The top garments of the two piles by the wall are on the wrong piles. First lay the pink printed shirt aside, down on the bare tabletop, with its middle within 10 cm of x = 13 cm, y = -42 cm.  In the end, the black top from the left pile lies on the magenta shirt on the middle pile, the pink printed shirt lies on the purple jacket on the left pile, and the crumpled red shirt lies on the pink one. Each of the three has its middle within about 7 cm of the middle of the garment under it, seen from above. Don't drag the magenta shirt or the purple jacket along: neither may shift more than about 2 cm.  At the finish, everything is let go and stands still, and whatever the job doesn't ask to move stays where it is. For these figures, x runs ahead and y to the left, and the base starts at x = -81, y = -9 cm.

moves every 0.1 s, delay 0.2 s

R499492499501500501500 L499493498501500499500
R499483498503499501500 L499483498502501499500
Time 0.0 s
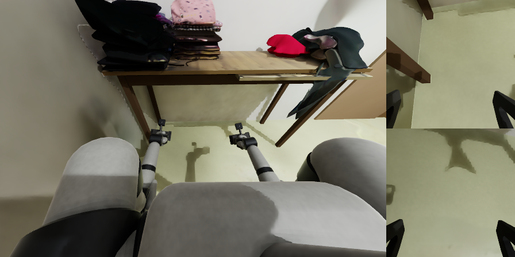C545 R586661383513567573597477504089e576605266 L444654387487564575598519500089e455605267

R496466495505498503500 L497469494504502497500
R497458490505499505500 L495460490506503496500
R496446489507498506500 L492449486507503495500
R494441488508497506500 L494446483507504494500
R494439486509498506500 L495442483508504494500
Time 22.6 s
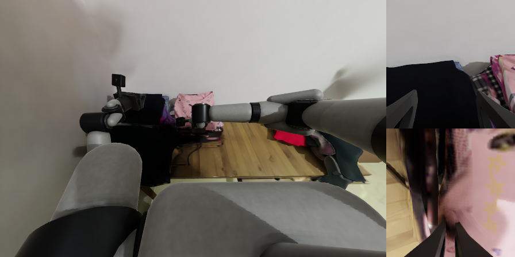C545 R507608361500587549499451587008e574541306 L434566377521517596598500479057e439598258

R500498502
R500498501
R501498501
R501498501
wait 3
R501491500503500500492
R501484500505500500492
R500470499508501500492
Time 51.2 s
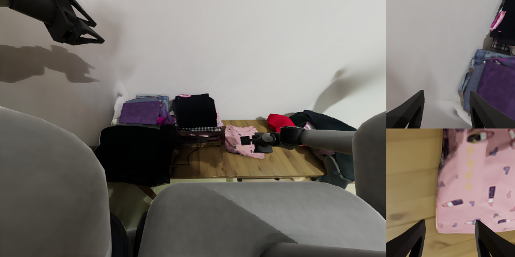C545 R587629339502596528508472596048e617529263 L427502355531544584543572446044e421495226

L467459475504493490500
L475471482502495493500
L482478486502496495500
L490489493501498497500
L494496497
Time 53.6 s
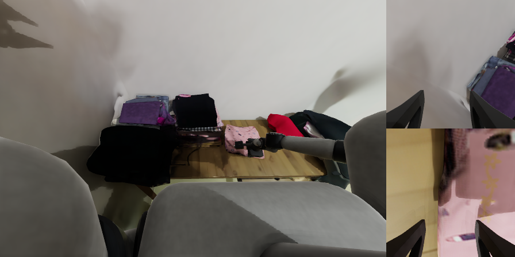C545 R587649342503598519512481597048e615545271 L413484344529534589560567455044e425494218

R499503502
R499503501501499501460
R499503501501499501460
R499504497499500500466
R500503497499500500486
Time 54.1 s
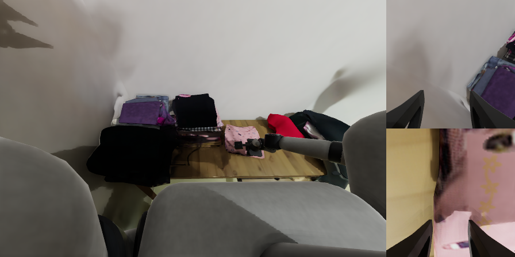C545 R587650344502598521512479597013e614547272 L413484344529534589560567455044e425494218

R500501499500500500492
R500501499500500500492
R500501499500500500492
hold
hold
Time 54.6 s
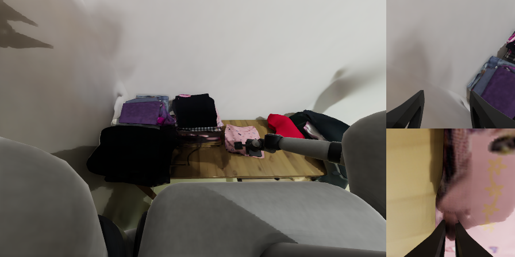C545 R587650344502598520512480597009e614547272 L413484344529534589560567455044e425494218

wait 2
R501492501503500499492
R501483503506500499492
R500466508512500499492
R501452513517500498492
R502443516520500497492
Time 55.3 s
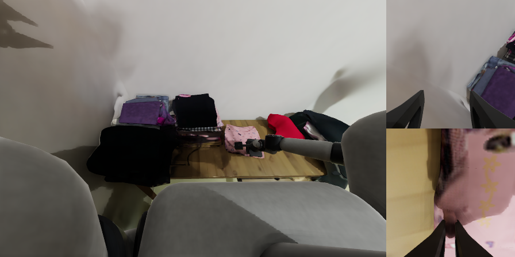C545 R587646344503596528512472595009e615544269 L413484344529534589560567455044e425494218

R504439520521500497492
R506438522521500497492
R506437522521500497492
R506432525522501497492
R506428526522501497492
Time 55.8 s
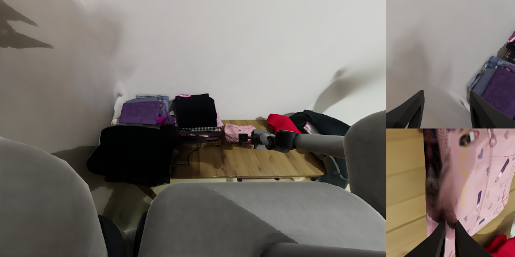C545 R587621351506581558509442581009e618532263 L413484344529534589560567455044e425494218

R505425528522501497492
R505424527521500497492
R503424524520499497492
R503423522519497498492
R500421520518496498492
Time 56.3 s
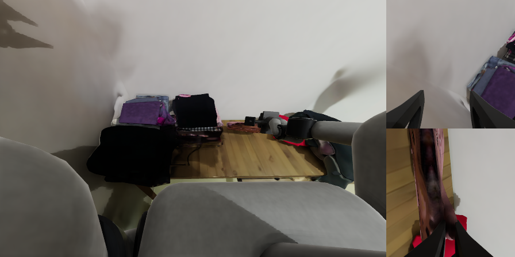C545 R590590362510557581507418557009e618521258 L413484344529534589560567455044e425494218

R501419519518496498492
R497418518519496498492
R495418516520496498492
R488421512517495499492
R484422510514495499492
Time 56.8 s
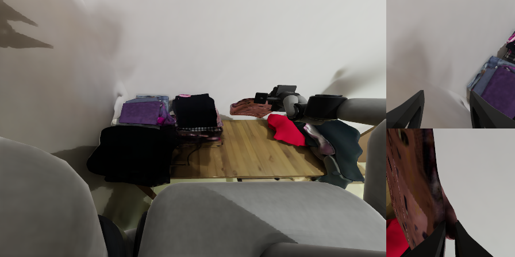C545 R590557371506532594502405532009e616511252 L413484344529534589560567455044e425494218

R481426508513495499492
R480432506512495499492
R482450503509496500492
R484462502507496500492
R490479500503498500492
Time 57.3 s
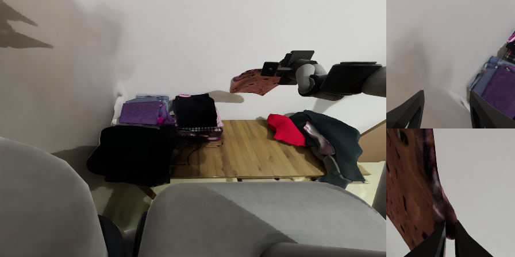C545 R585528375501514599500401514009e615506250 L413484344529534589560567455044e425494218

R493485499
R495487499
R495487499
R495487499
R495487499
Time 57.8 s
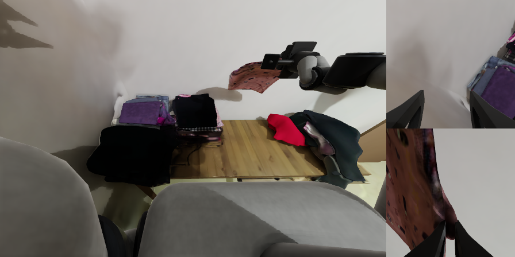C545 R583526375499513599500401513009e615506250 L413484344529534589560567455044e425494218

R497490499
R498495499e496496498
R499498500
R500494501
R499493501
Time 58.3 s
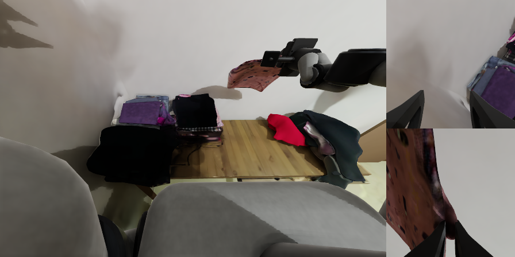C545 R582525375499513599501401513009e614505250 L413484344529534589560567455044e425494218

R500503499
R500505499
hold
R501498501
R500497501
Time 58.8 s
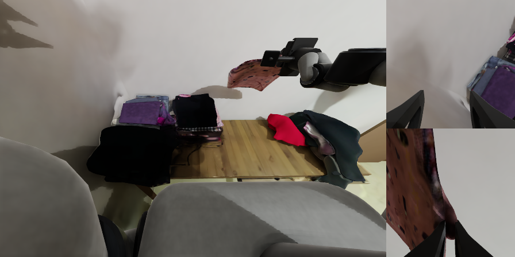C545 R582524375499513599500401513009e614505250 L413484344529534589560567455044e425494218

hold
hold
hold
hold
hold
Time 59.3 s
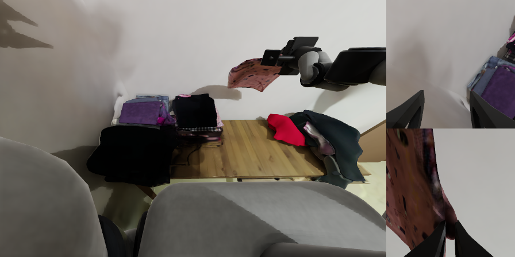C545 R582523375499511599500401511009e614505250 L413484344529534589560567455044e425494218

hold
hold
hold
hold
hold
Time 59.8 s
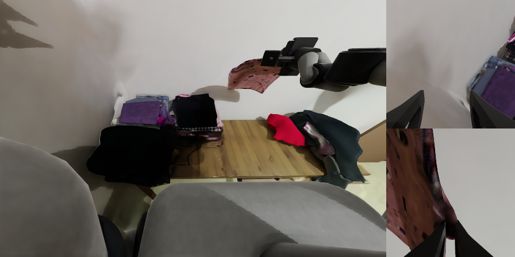C545 R582523375499512599500401512009e614505250 L413484344529534589560567455044e425494218

hold
hold
hold
hold
hold
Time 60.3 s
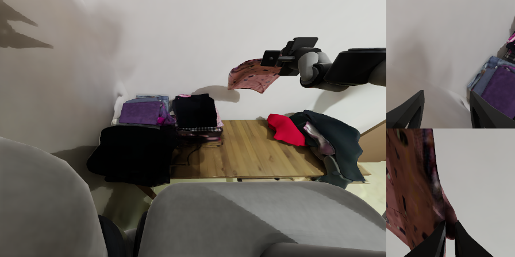C545 R582523375499512599500401512009e614505250 L413484344529534589560567455044e425494218

hold
hold
hold
hold
hold
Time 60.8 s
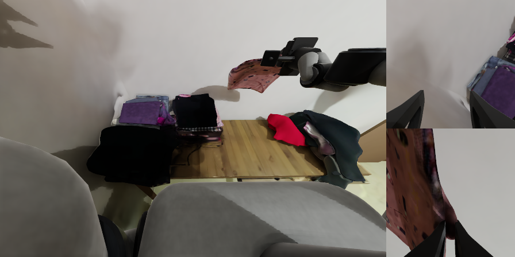C545 R582523375499512599500401512009e614505250 L413484344529534589560567455044e425494218

hold
R492499501500498500492
R483499502
R462499504500495500492
R447499505500493500492
R432498505501490501492
R429497506501490501492
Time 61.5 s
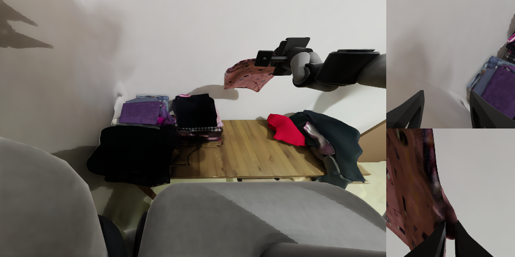C545 R570524377494511599499401511009e613508257 L413484344529534589560567455044e425494218

R426497506500491501492
R425499505500492500492e480509547
R425499503500492500492e474505546
R428496502501492500492
R426493499502493501492
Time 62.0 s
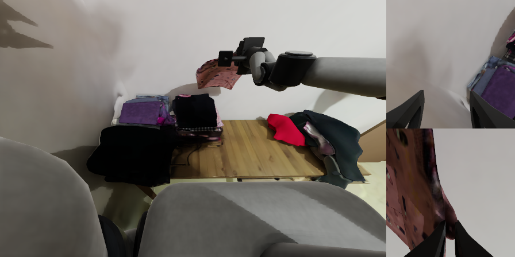C545 R536525380480512597497401512009e606515278 L413484344529534589560566455044e425494218

R427499498501495501492
R426503495500496500492
R427500493
R426498491
R426498490501499501492
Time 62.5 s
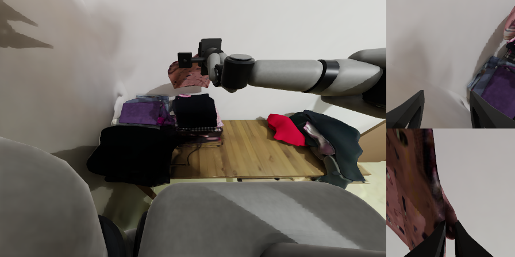C545 R501524380473509596497400508009e586519298 L413484344529534589560566455044e425494218

R426499488
R426500488
R426500488
R427501488501499500492
R427502487
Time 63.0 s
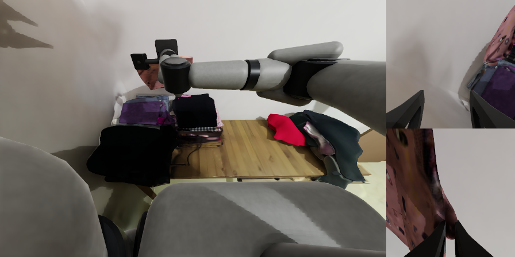C545 R467524377473507596498400507009e554520308 L413484344529534589560566455044e425494218

R428505486
R440522484497499500492
R451540482494498499492
R476558481487498497492
R496562482482500496491
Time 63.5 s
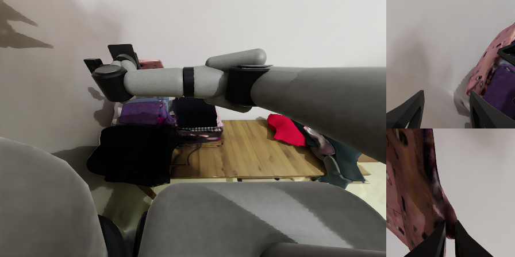C545 R436531371473509596496400508009e527523305 L413484344529534589560566455044e425494218

R507563481476501494491
R508566479471500493491
R507560477472500493491
R508560479473501493491e500499500
R508559479474500493491
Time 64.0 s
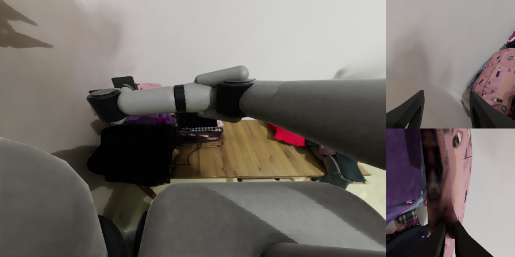C545 R436559362475545586487411543009e523528304 L413484344529534589560566455044e425494218

R507555483476500493491
R505544487480500494491
R504538490483501495491
R502533491487500497491
R500532494490500497491
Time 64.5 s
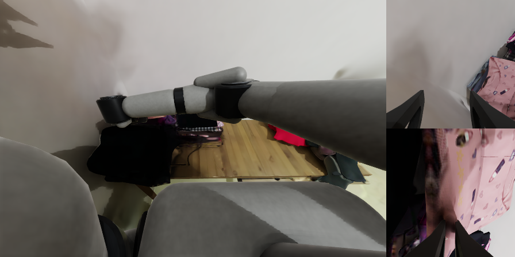C545 R439583355482575564479434572009e522529303 L413484344529534589560566455044e425494218

R501531495491500498491
R500527494491500498491
R500518494493500499492e496500498
R500510493495500499492
R500507493497499499492
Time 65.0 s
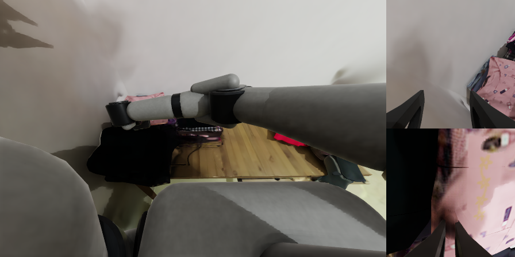C545 R439594355484581556478442578009e520531302 L413484344529534589560566455044e425494218

R500506493497499499492
R500506493497499500492
R500506493497500500492
R500505494
R501505496
R501504496
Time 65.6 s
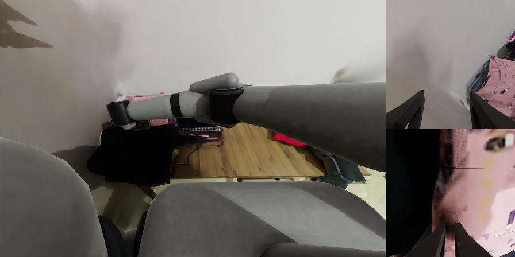C545 R439594355485582555478443579008e519531302 L413484344529534589560566455044e425494218

R500503497
R500502497
R500501498
R500501498
R500501498
R500501498
R500501498
R500500498
R500500498
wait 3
R500500498499499500522
R500500498499499500522
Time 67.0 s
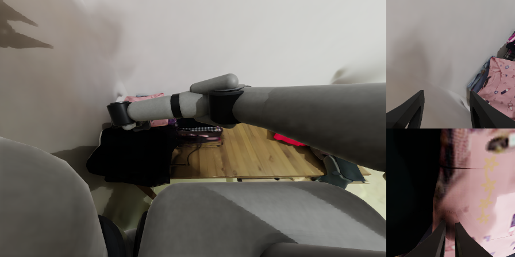C545 R439595354485583554478443579008e519531302 L413484344529534589560566455044e425494218

R500499500500500500518
R499494506
R499495505
R500496505
R500496504
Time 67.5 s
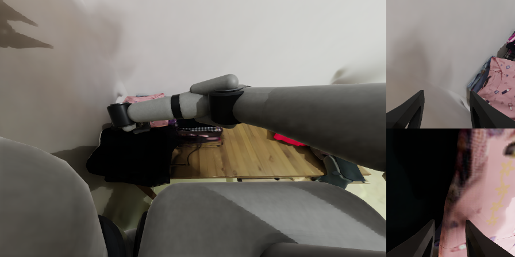C545 R439596352485584552476446581029e520531302 L413484344529534589560566455044e425494218

R500497503
R500497502
R500489500
R501481498
R506464496501500500500
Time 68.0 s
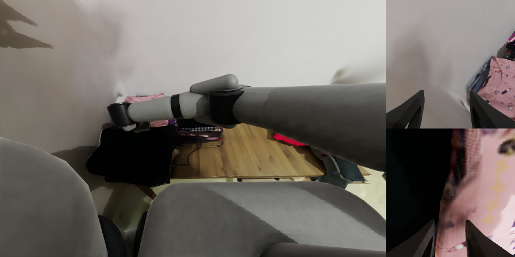C545 R439595353484583553477444580029e521529302 L413484344529534589560566455044e425494218

R513454496
R533453510503504499510
R550459522504508499510
R564470533503511499506
R566474536503511500500
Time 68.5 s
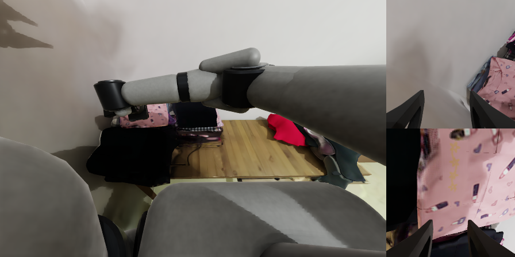C545 R447575354485581557479441578038e530520304 L413484344529534589560566455044e425494218

R566478531503509500500
R565480527503508500500e545478498
R568485523502509500500e547480494
R570487519502508500500
R571497509500508499500
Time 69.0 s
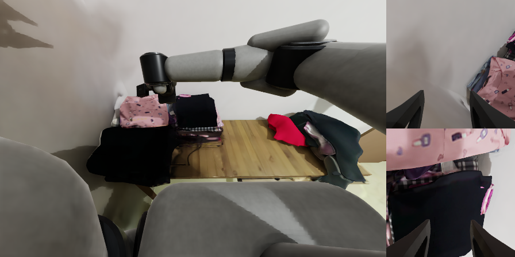C545 R479564370494577563493437577038e552512305 L413484344529534589560566455044e425494218

R573502504498508499500
R574508499497508499500
R575509498497507500500
R574510498497507500500
R574510497497507500500
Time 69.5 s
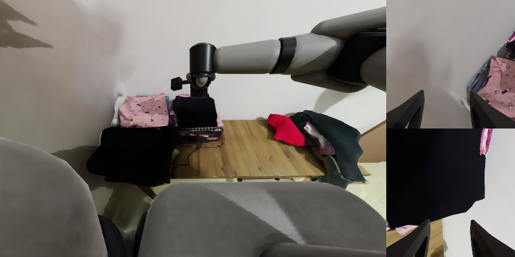C545 R513564372501578563501437578038e576508298 L413484344529534589560566455044e425494218

R573510496497507500500
R574511495497507500500
R573512495497507500500
R572513493498507500500
R570518491498507500500
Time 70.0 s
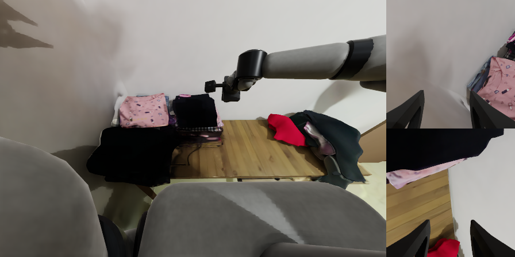C545 R548568372507580560510440579038e595506284 L413484344529534589560566455044e425494218

R568523488497507500500
R567529486496507500500
R567530486497507501500
R565534484497508501505
R563536483497508500505
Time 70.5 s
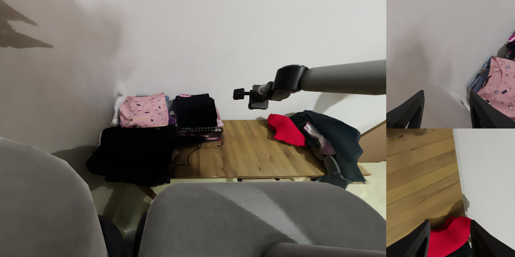C545 R580579367513581557519442579038e606506269 L413484344529534589560566455044e425494218

R560539482497507500500
R560539481498507501500
R561541480497508501500
R561541479497508500500
R559541480497507500505e509516496
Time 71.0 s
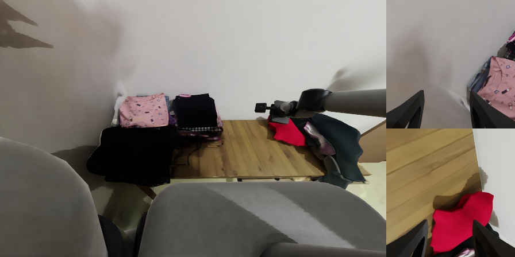C545 R610596361519583553529444577043e611511262 L413484344529534589560566455044e425494218

R557540479497507501505e509517498
R555538480497507501500
R551535480497506500500
R535525487498504501500
R522517492499503501500
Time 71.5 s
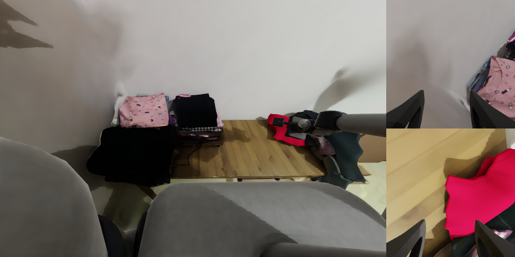C545 R638614352524585547538447576047e614518262 L413484344529534589560566455044e425494218

R508508497
R500504499
R497501500
R497500500
R497500500
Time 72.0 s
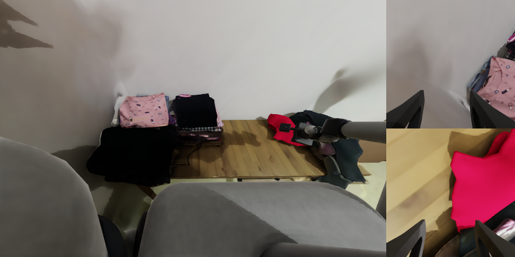C545 R644618350525585546540447575047e615521263 L413484344529534589560566455044e425494218

R498500500
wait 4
B505497500
B509495500
B513493500
B515492500
B516491500
B516491500
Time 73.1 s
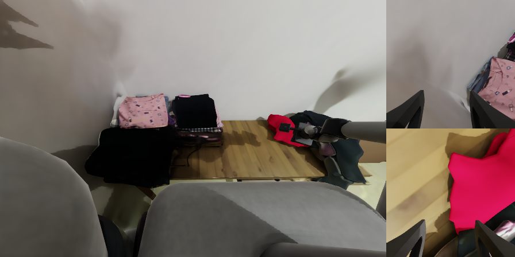C546 R646622352525585546540447575047e617524264 L415487345529534589560566455044e427497219

B516491500
B517491500
B516491500
B516491500
B512493500
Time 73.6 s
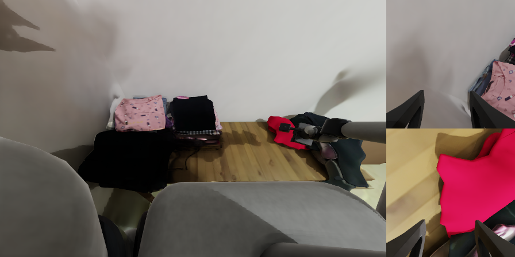C546 R646621353524585547538447576047e619523264 L415486341527534590561566456044e429496215

B508495500
B504497500
hold
hold
hold
